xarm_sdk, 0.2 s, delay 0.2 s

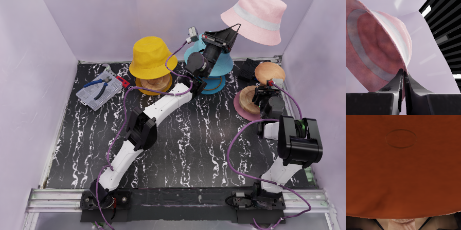R 458 -368 129, 99 -11 -5, -11 -99 0, 31. L 487 -187 446, 71 -45 55, -43 35 83, 0. Camera -156 16 958, 50 2 -86, 0 -100 -2
right.set_servo_cartesian([457.7, -368.0, 129.1, 178.2, -87.0, -4.8])
right.set_gripper_position(307)
left.set_servo_cartesian([486.9, -186.9, 445.8, 56.7, 3.0, 55.7])
left.set_gripper_position(4)

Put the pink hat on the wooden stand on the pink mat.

right.set_servo_cartesian([456.6, -368.8, 104.7, 180.1, -84.6, -6.6])
right.set_gripper_position(0)
left.set_servo_cartesian([487.0, -187.0, 445.6, 56.7, 3.1, 55.6])
left.set_gripper_position(0)
